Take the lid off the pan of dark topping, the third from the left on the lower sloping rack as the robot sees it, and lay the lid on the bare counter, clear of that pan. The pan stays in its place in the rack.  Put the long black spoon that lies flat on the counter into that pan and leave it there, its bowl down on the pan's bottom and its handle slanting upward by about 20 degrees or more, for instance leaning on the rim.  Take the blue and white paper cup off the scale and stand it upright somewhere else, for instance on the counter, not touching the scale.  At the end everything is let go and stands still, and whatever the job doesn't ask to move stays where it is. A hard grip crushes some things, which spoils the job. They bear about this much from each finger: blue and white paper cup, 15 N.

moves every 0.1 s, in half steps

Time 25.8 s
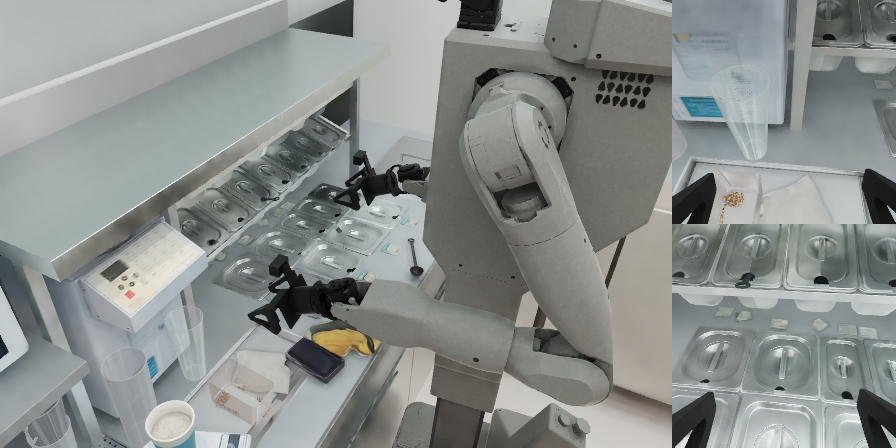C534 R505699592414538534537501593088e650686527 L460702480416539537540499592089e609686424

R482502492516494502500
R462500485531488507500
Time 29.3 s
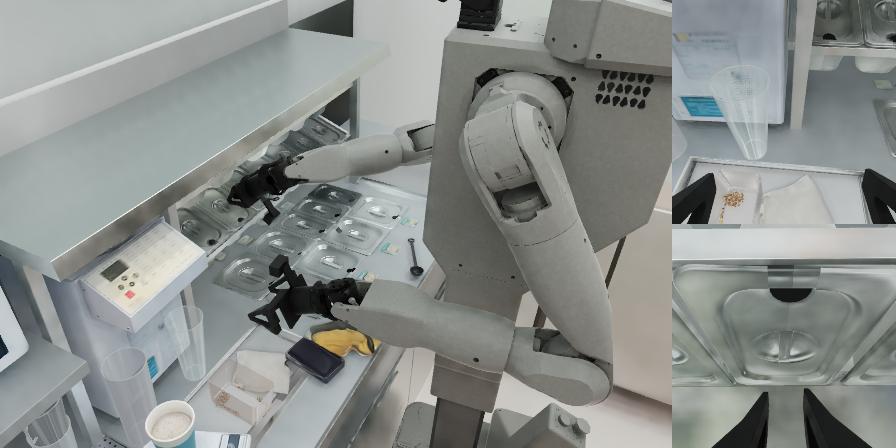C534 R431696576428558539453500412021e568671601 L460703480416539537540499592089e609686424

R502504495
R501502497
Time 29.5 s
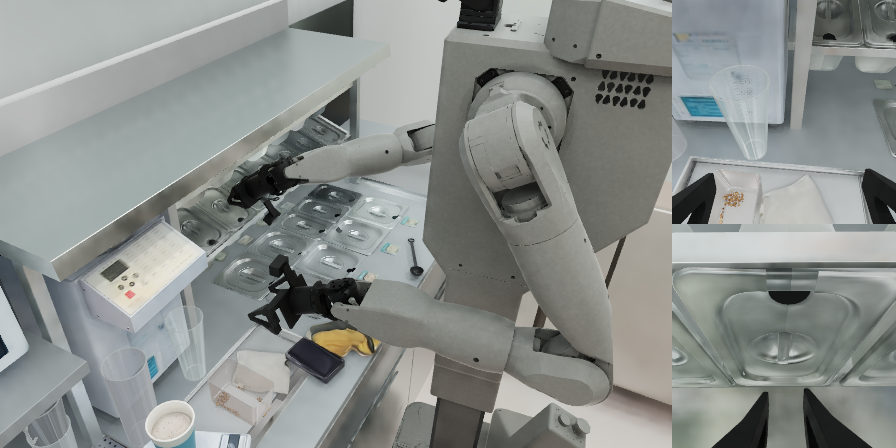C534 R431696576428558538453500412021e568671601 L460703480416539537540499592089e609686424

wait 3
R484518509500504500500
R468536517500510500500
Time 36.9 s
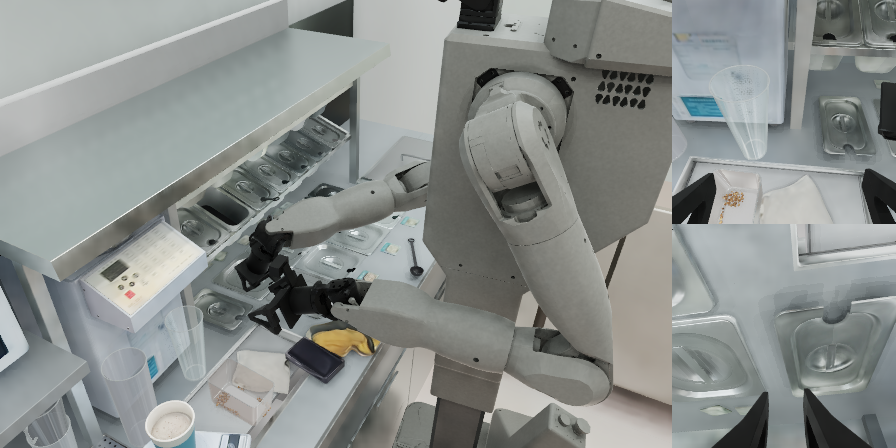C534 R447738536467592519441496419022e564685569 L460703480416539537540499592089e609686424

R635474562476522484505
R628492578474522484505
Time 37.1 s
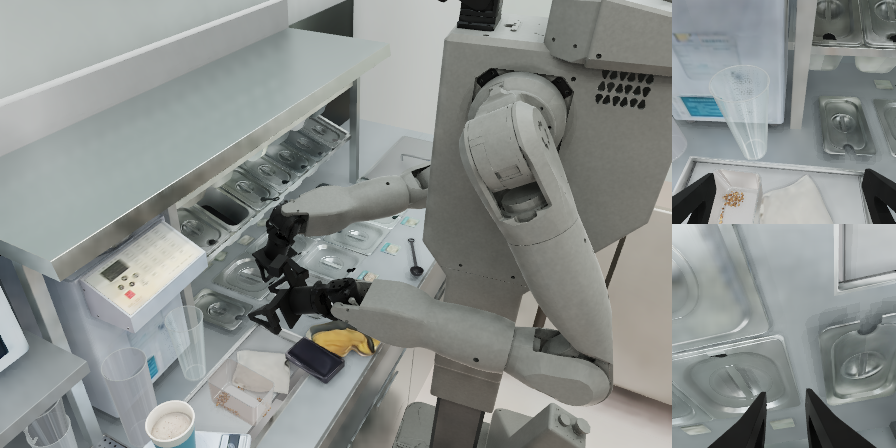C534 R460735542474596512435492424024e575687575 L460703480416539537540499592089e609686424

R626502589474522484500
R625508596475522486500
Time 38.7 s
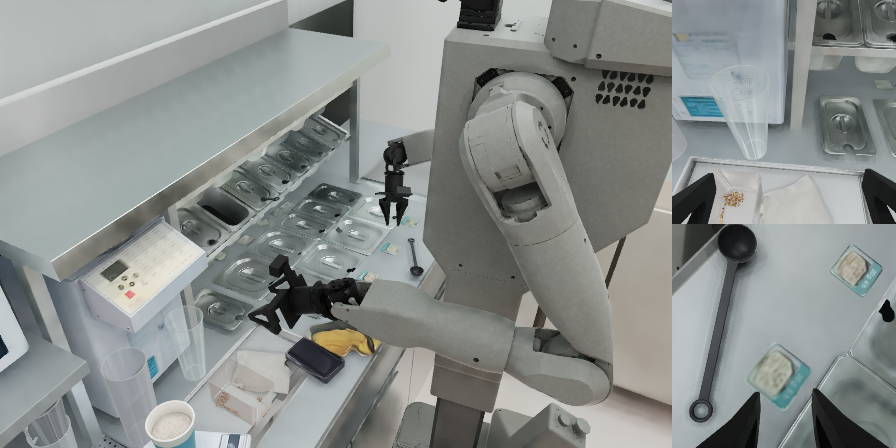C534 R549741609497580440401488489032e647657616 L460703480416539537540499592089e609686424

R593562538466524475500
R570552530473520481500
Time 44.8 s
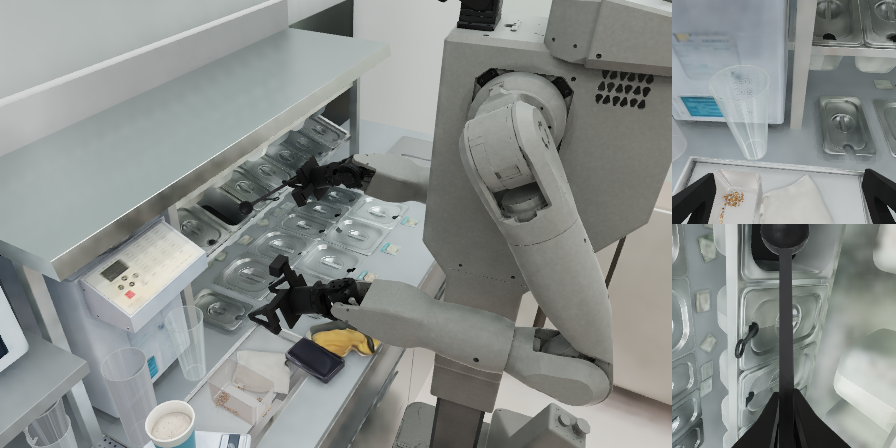C534 R468687583424543548456411510008e613695564 L460703480416539537540499592089e609686424

R429514483511540480492
R430524476511534470492
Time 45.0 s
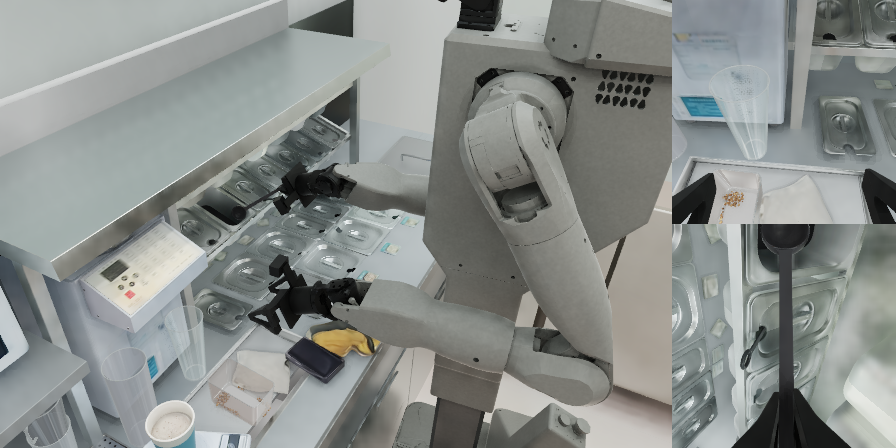C534 R463691581436548560449415513008e601696558 L460703480416539537540499592089e609686424

R434524481510528472492e380496426
R439524483509522479492e398490429
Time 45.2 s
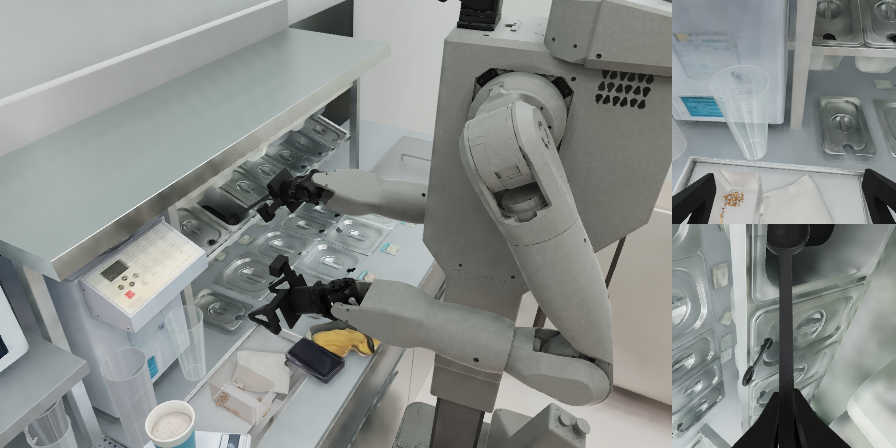C534 R458693580445551566444419515008e592695554 L460703480416539537540499592089e609686424

R452534489504514483492
R460546490499504487492
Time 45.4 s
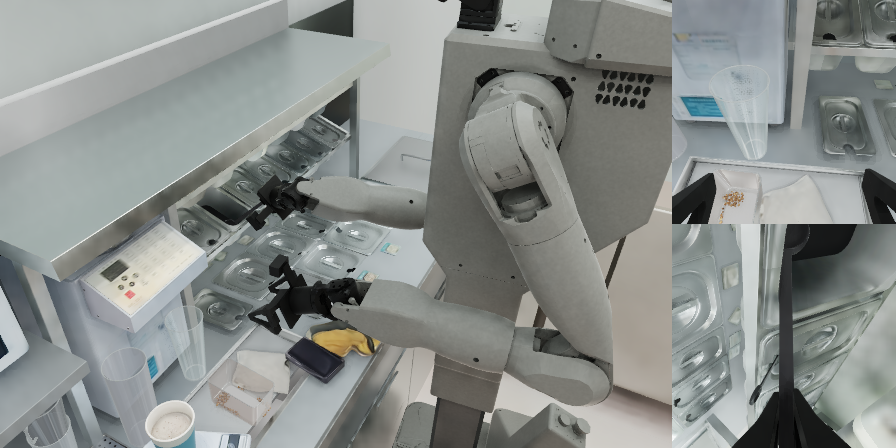C534 R453698578452553570438423517008e584694547 L460703480416539537540499592089e609686424

R467534505501502493492
R472534511501502493492
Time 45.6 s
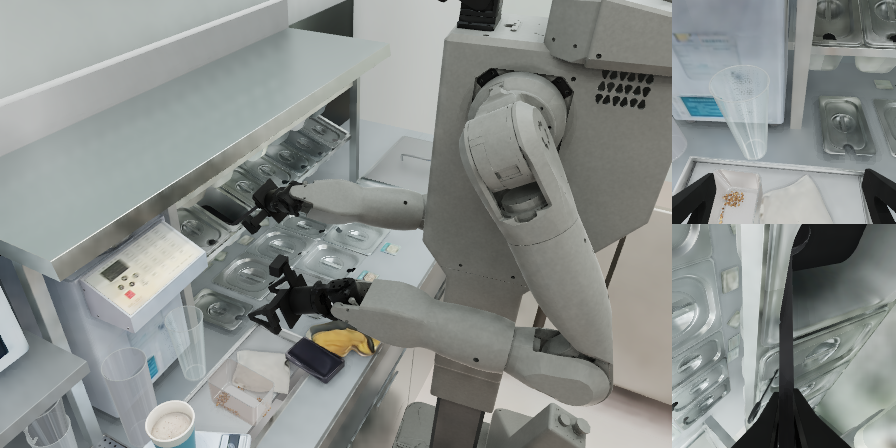C534 R451701579453553571437424516008e582694547 L460703480416539537540499592089e609686424

R483522507500502494521
R493510499499502496521
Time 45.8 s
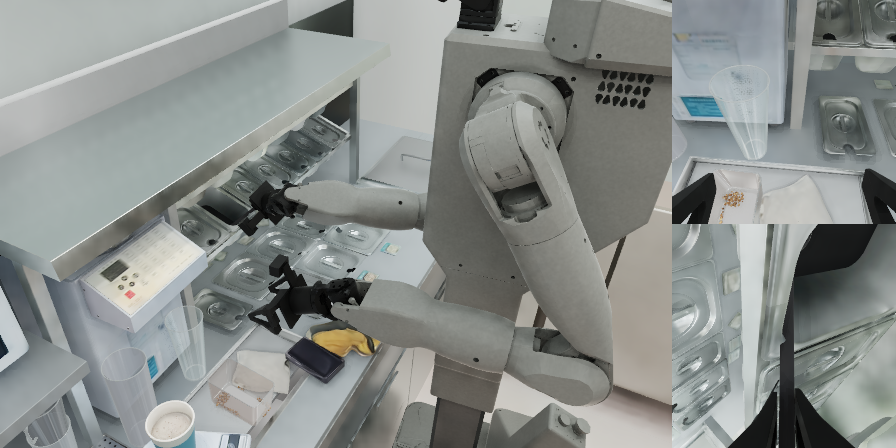C534 R449703580455554571436425517017e579693547 L460703480416539537540499592089e609686424

R499502498500500500518
R498498501e499500509
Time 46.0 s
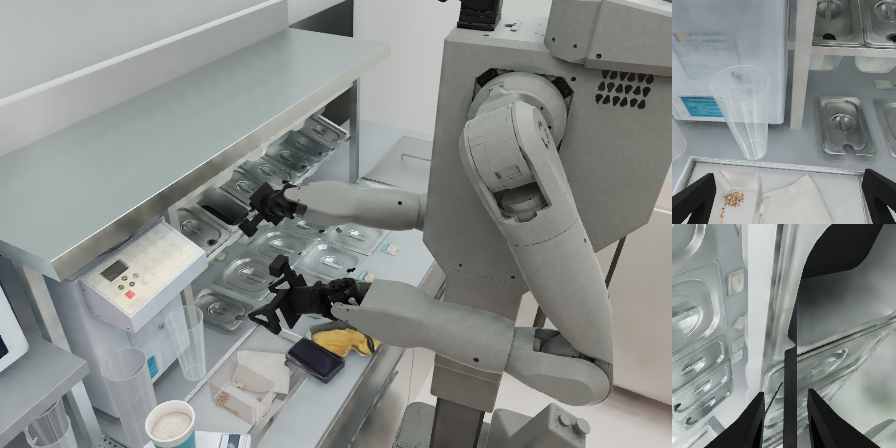C534 R449704579456555571436425518026e579693547 L460703480416539537540499592089e609686424

R498496501
R496496501
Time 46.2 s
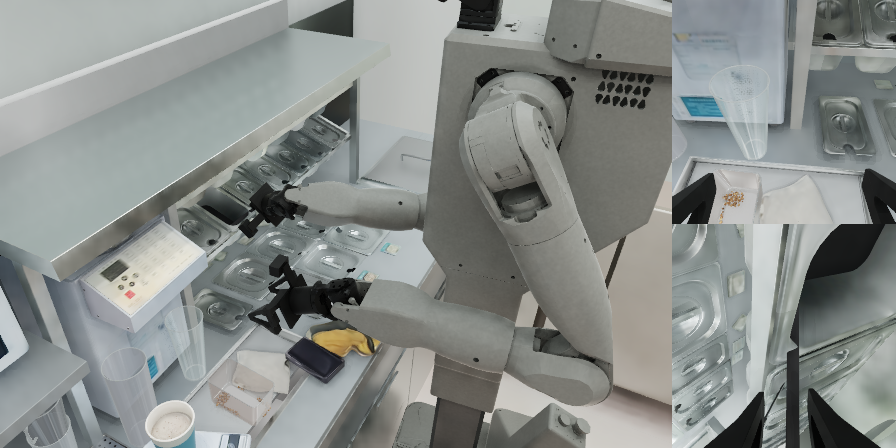C534 R449704579456555571436425517027e579693548 L460703480416539537540499592089e609686424

R497496503
hold
hold
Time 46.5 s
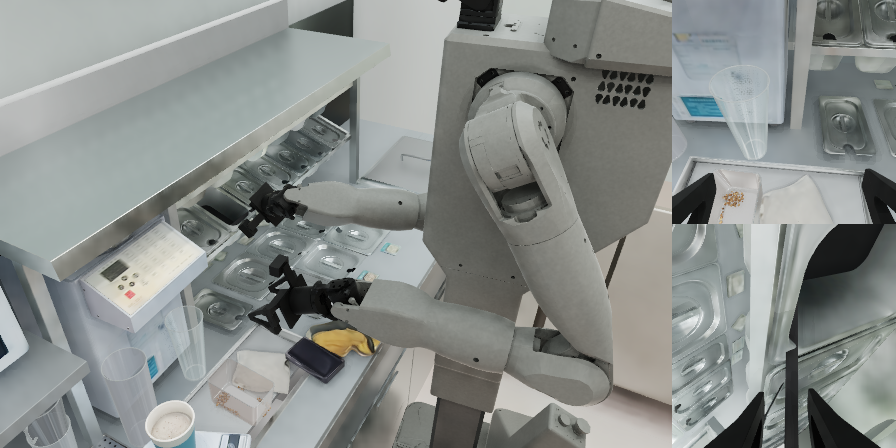C534 R449704579455555571436425517027e579693548 L460703480416539537540499592089e609686424

hold
hold
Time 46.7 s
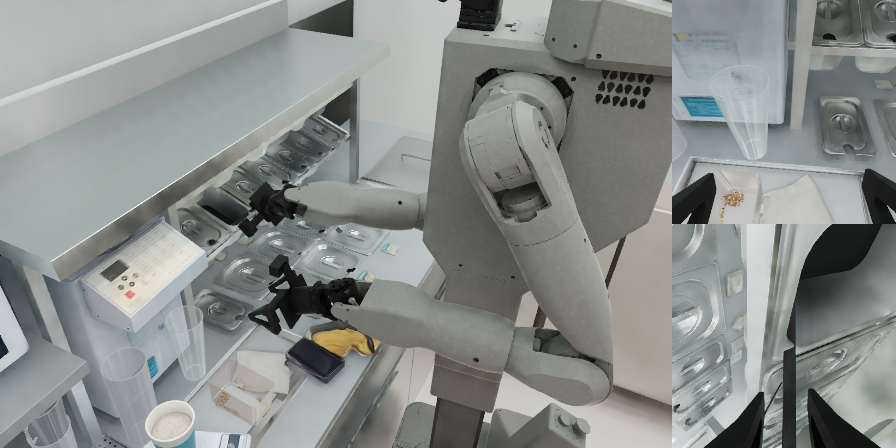C534 R449704579455555571436425517027e579693548 L460703480416539537540499592089e609686424

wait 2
R511488478 L494510481501494502500
R519476456 L490520459501488502500
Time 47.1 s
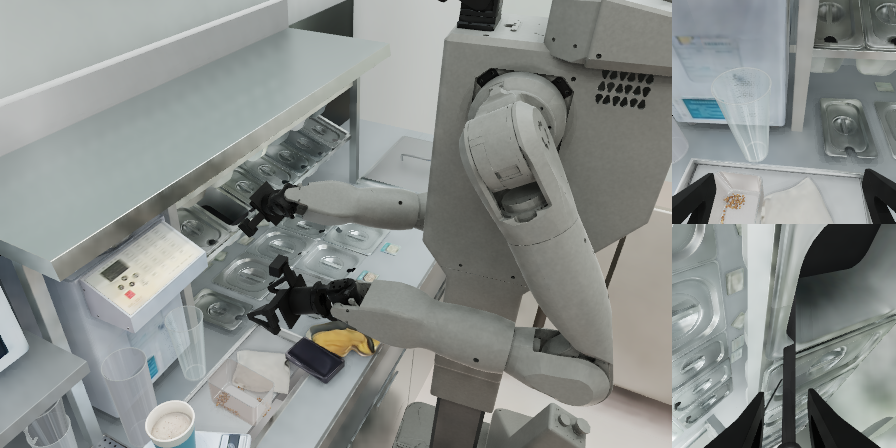C534 R449703579456555571436425517027e579693548 L460702480415538537540500592089e609686424

R540462439496494501500 L482536423500478504500
R560464430494490500500 L481550404500472506500
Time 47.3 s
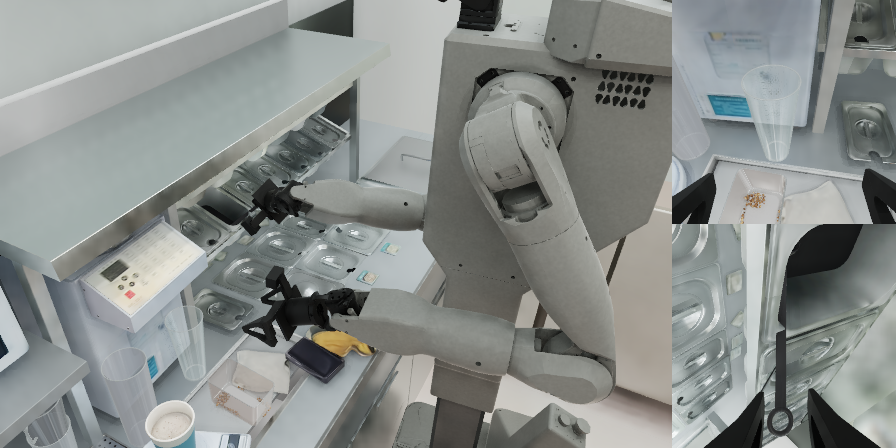C534 R453697572453554570437425517027e583694546 L457705470411535528531501595089e610686425

R596466444489480500500e597518517 L479560390500468506500e511496500
R622470462487474501500e628516539 L480564387502466506500e500498496
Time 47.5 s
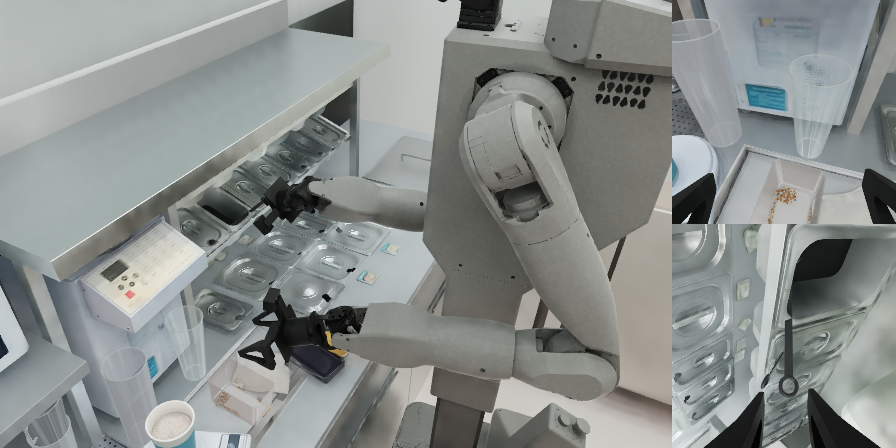C534 R458693565449556565436424515027e588695546 L455710462408533520521501598089e611685426

R641480497491480499514 L479562388500468506500
R648492514497488497514 L474558381499468507500
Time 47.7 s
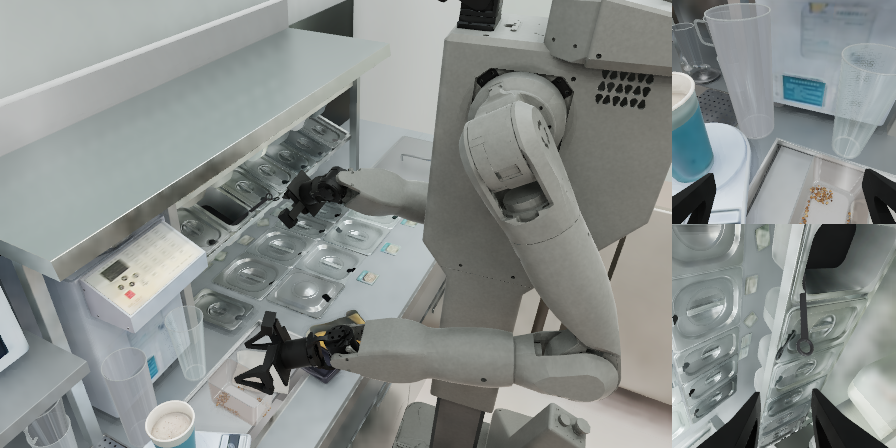C534 R471689565444557559436424513031e601697551 L453716450405531509510501599089e611685426

R639508524498494494523 L471556391500468506500
R633516535500500496517 L468550409503470507500e465516499
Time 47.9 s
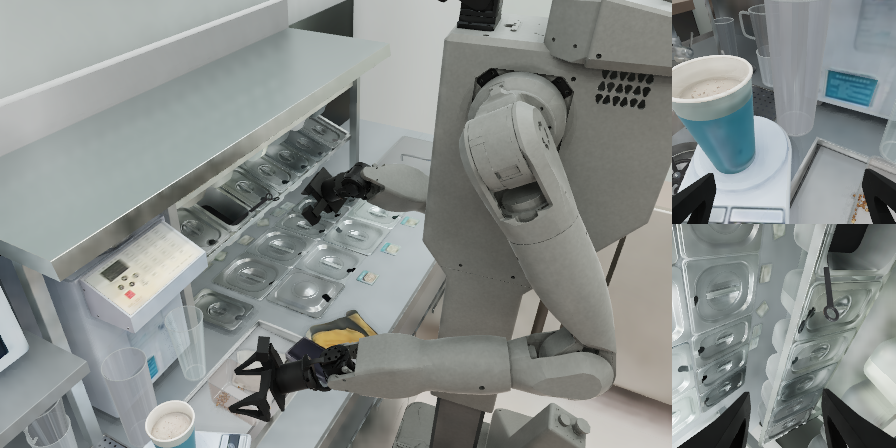C534 R487689568443559558435425512048e618696556 L450723435404528495495501600089e608687427

R599514531500502496516 L462544422503474507500e455516490
R573514520499500496509 L458542427500480504500
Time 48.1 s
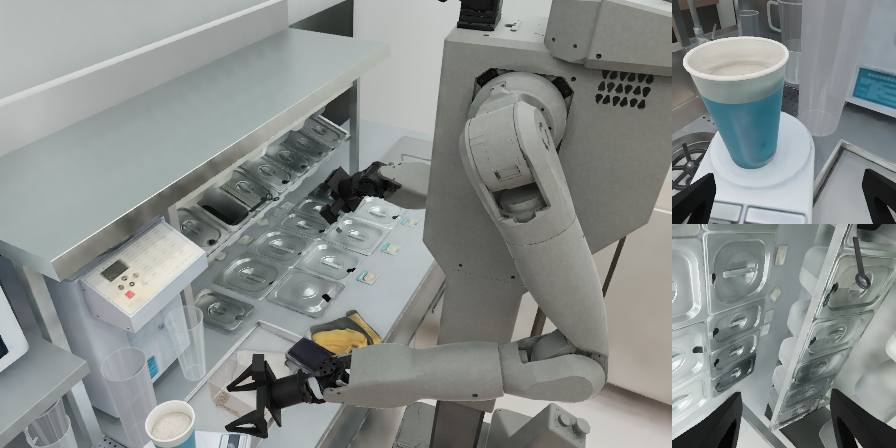C534 R497691571444560558434426512056e627694558 L447728428405527488487500599089e605688427

R535506507499498498505 L461528434498482505500
R512500504e518498491 L469518454500486504500
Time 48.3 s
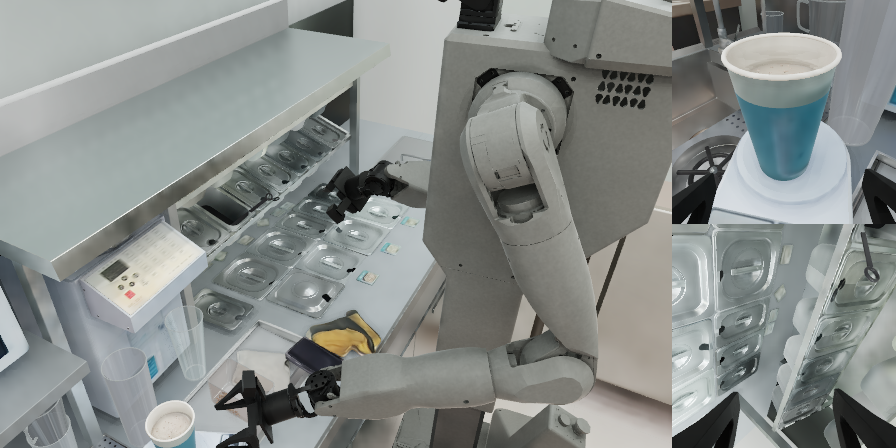C534 R499691571444560557434426512058e630693559 L443730421405525481480501598089e601690428

Re505500485 L484510483501494502500e481504490
L494504496e492500486
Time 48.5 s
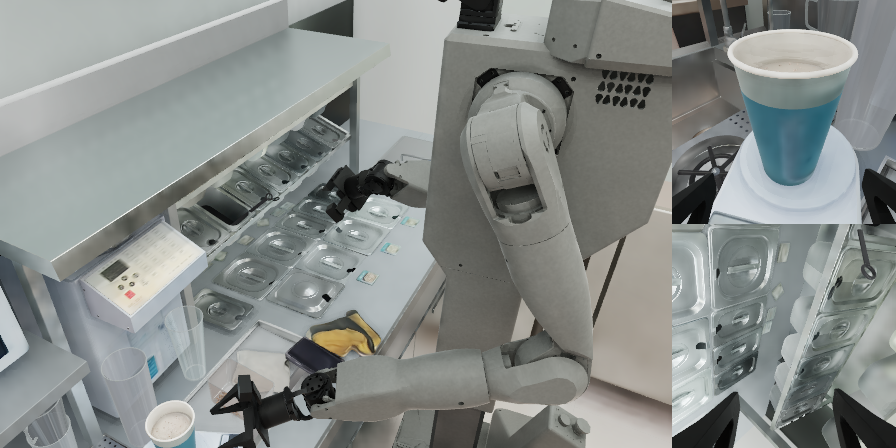C534 R499690572444559558434426512058e630693559 L442731420405525479479500598089e599691428

R504504499
R504504499
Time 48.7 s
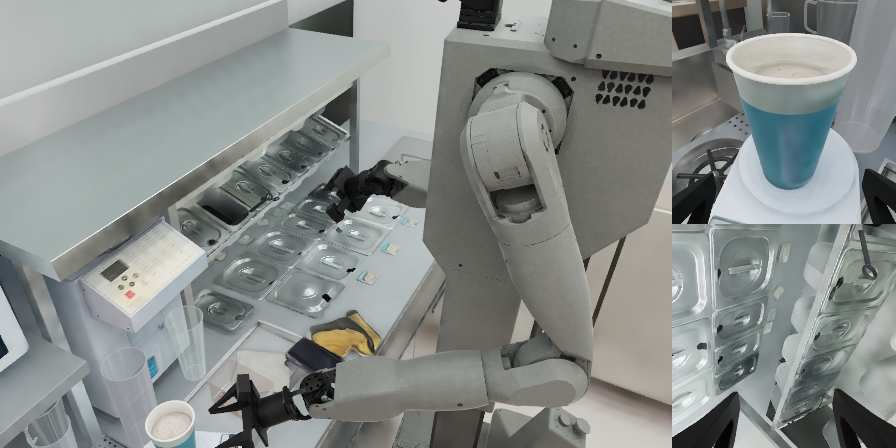C534 R499691572444560558434426512058e631693558 L441731420405525479479500598089e598691427

R504504499
R502502499
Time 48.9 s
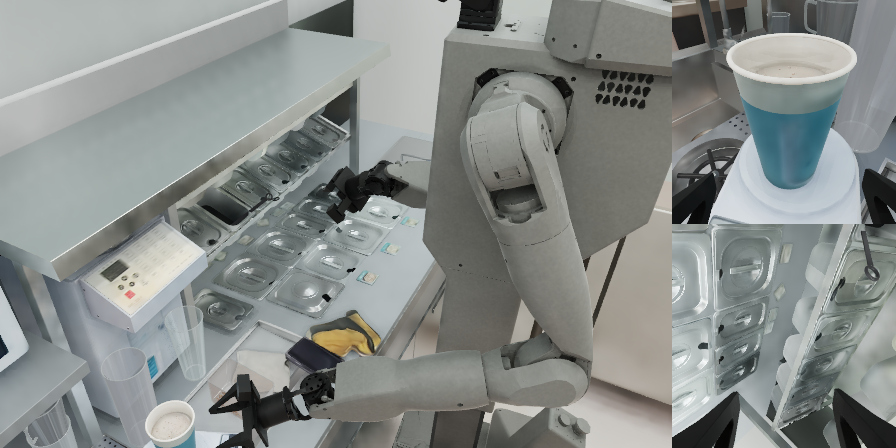C534 R499691572444560557434426512058e631693558 L441731420405525479479500598089e598691427

hold
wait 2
L474506495
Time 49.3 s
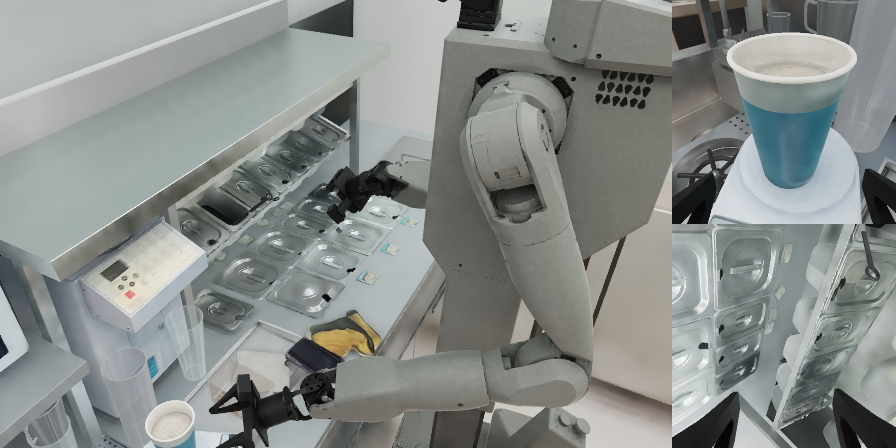C534 R499691572444560557434426512058e631693558 L441732420405525479479500598089e598691426

L448514493
L427510490
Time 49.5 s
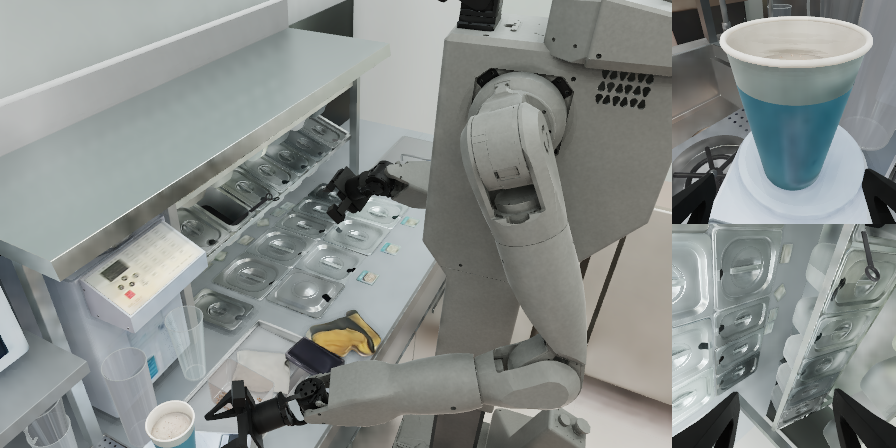C534 R499691572444560557434426512058e631693558 L437735419406526479478501598089e594692426

L419496492
L427494490
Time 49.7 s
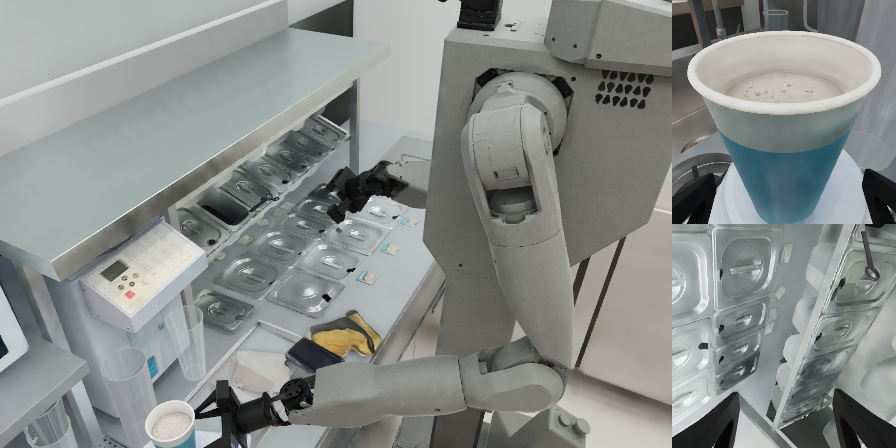C534 R499691572444560557434426512058e631693558 L431734419405525480479500598089e588693426

L438500484
L464500491500500500495
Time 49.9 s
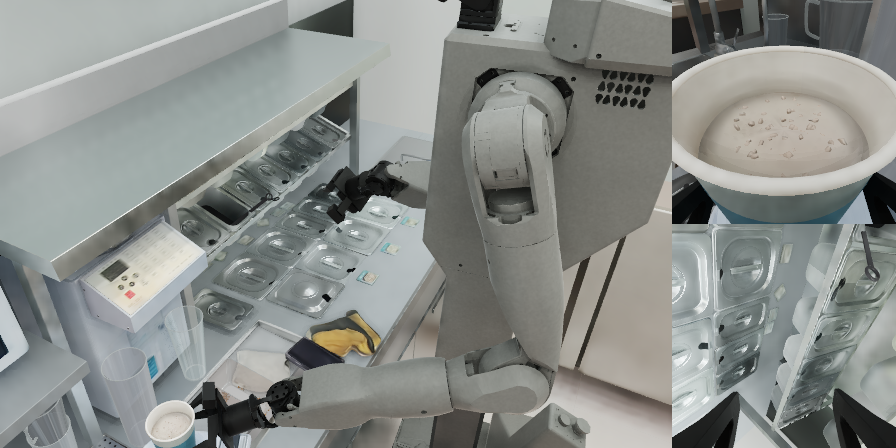C534 R499691572444560557434426512058e631693558 L424734417405524479479500598088e582694426

L485500495500500500495
L499502498500500500495
